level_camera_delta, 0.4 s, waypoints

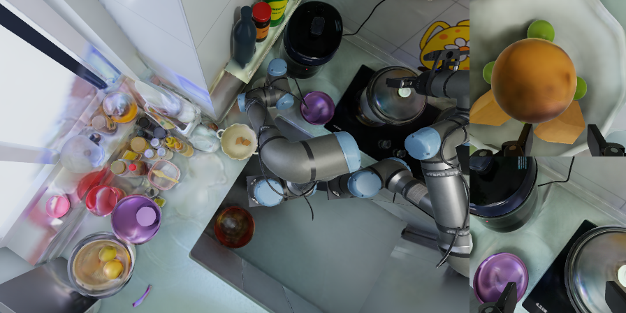R 597 774 353, -4 88 47, 100 0 9, 88. L 183 1153 405, 6 99 -10, 92 -9 -38, 58. Camera 1202, 0 100 10, 100 0 0

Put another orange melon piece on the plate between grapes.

L497480499500502500499
